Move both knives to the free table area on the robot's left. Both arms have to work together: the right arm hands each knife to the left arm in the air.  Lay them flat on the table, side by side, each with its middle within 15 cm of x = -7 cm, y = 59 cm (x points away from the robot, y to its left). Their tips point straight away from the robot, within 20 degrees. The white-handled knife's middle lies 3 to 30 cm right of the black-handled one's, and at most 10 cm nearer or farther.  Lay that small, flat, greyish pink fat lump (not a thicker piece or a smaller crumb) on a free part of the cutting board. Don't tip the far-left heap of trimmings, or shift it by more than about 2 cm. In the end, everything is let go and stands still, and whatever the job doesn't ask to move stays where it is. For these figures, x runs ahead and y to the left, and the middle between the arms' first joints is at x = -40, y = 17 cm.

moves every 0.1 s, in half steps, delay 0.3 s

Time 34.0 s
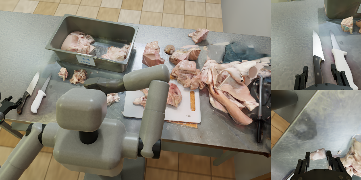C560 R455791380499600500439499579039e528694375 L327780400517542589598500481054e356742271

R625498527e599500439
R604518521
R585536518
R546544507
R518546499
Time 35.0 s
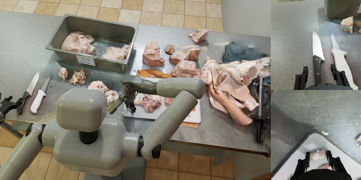C560 R490799388499600500440499580039e556694361 L327780400517542589598500481054e356742271

hold
hold
hold
hold
R500474500
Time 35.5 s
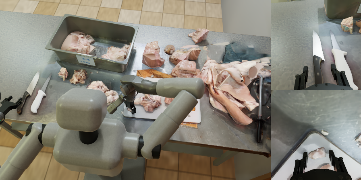C560 R490799388499600501440499580051e556694361 L327780400517542589598500481054e356742271

R500446500
R498416507
R498400507
R497416509
R497440509
R497470505e492472488
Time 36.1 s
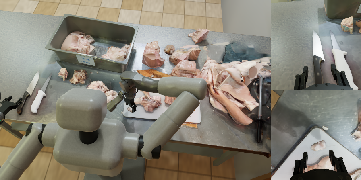C560 R491785387500600499440501580051e557689358 L327780400517542589598500481054e356742271

R497486505e492480494
R503496503
hold
hold
hold
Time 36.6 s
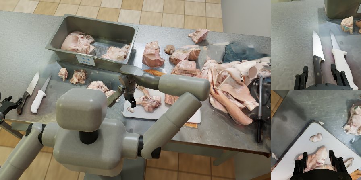C560 R490778388499600500440499580051e557683354 L327780400517542589598500481054e356742271

hold
hold
hold
hold
hold
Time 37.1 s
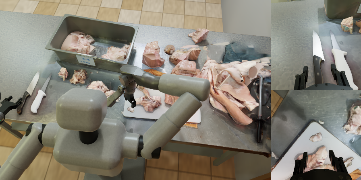C560 R490778388499600500440499580051e557683354 L327780400517542589598500481054e356742271

hold
hold
hold
hold
hold
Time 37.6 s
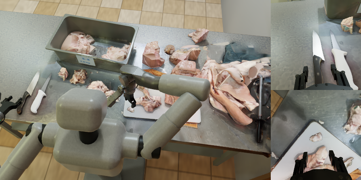C560 R490778388499600501440499580051e557683354 L327780400517542589598500481054e356742271

done
